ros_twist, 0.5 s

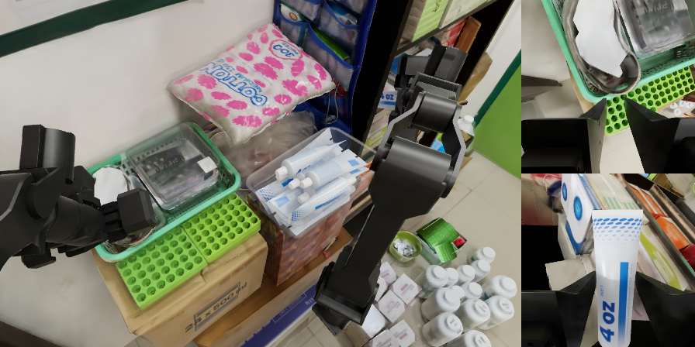R 232 -644 125, 57 -56 -61, -43 43 -80, 41. L 302 22 147, 25 -26 -93, -36 -92 16, 21. Camera -60 -5 657, 48 -38 -79, -62 -78 0

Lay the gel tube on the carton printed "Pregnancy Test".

right_twist: {linear: {x: 0.038, y: -0.004, z: -0.005}, angular: {x: -0.20, y: 0.05, z: 0.24}}
right_gripper: {position: 0.000}
left_twist: {linear: {x: 0.016, y: -0.051, z: -0.027}, angular: {x: 0.27, y: -0.02, z: 0.01}}
left_gripper: {position: 0.022}
